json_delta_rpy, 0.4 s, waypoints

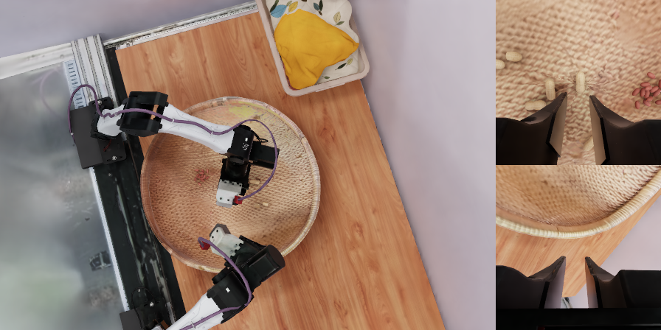R 339 -164 225, 28 38 -88, 69 56 46, 23. L 315 45 58, -29 -49 -82, -88 47 3, 27. Camera 282 -125 1493, 6 14 -99, 96 -28 2

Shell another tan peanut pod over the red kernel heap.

{"right": {"position": {"x": 0.2, "y": -0.1, "z": -0.5}, "rotation": {"roll": -0.2, "pitch": 0.2, "yaw": 0.2}}, "left": {"position": {"x": 1.7, "y": -0.6, "z": -16.9}, "rotation": {"roll": -0.2, "pitch": -1.0, "yaw": 0.3}}}
